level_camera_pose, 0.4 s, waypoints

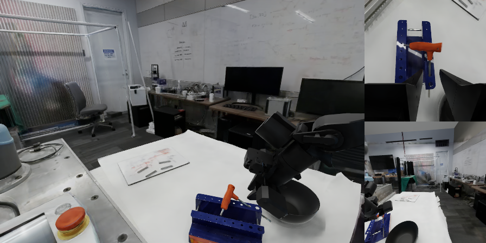R 181 350 390, -44 85 29, 35 -14 93, 28. Camera 490, -1 34 94, 100 2 0
R545587348456585529535486593028

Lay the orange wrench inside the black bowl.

R540597350454583531535485592028
